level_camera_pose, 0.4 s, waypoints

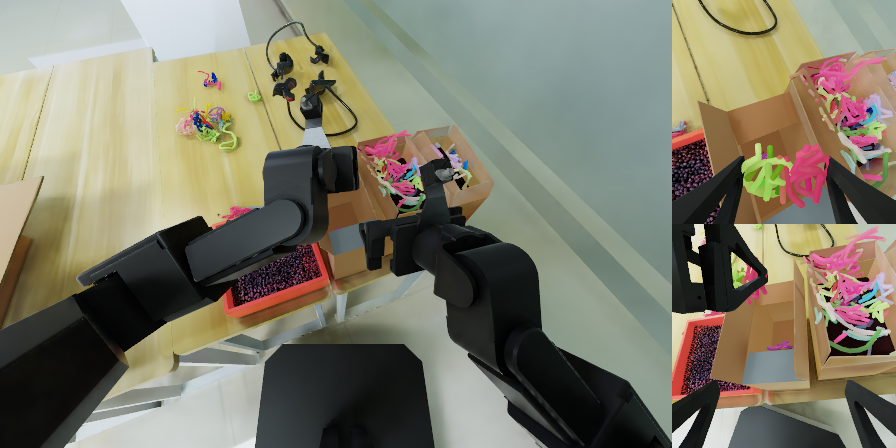R 88 349 196, -34 63 70, 94 18 29, 100. L -5 358 314, 24 72 65, 97 -24 -9, 61. Base. Camera 623, 0 87 49, 100 0 0
R522587299466563570594518529100 L499590328524572565597476491061 B500500500

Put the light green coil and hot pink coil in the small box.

L502596329523576560597479490080
